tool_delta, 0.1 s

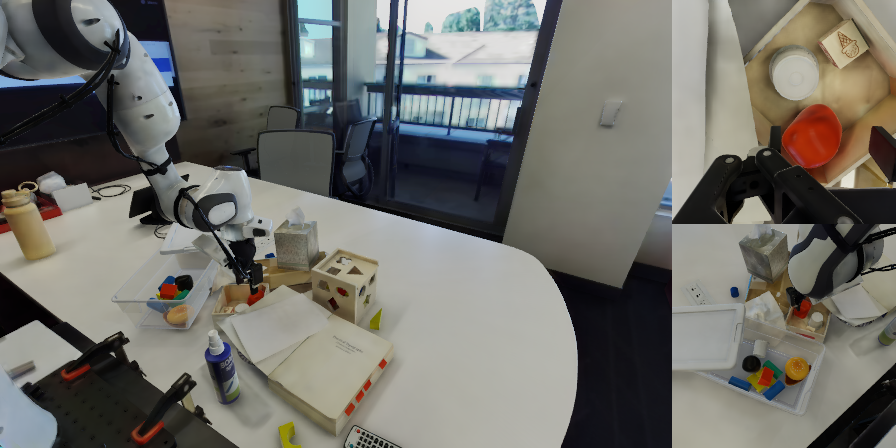R -258 578 769, 0 100 -2, -74 1 68, 67. Camera 666, -1 45 89, 100 1 0

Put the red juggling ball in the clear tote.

R497498528500499500501
